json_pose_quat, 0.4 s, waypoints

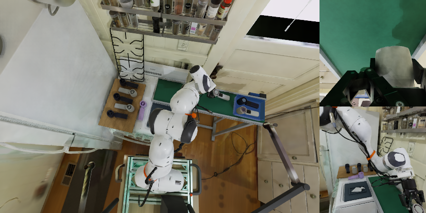R 597 -395 127, -11 -62 -78, 98 -18 0, 56. Camera 132 -7 1152, 31 3 -95, 6 -100 -1
{"arm": {"position": [0.597, -0.395, 0.127], "rotation": [0.215, 0.724, 0.604, -0.256], "gripper": 0.056}}

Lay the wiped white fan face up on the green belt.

{"arm": {"position": [0.603, -0.405, 0.104], "rotation": [0.255, 0.700, 0.593, -0.305], "gripper": 0.016}}
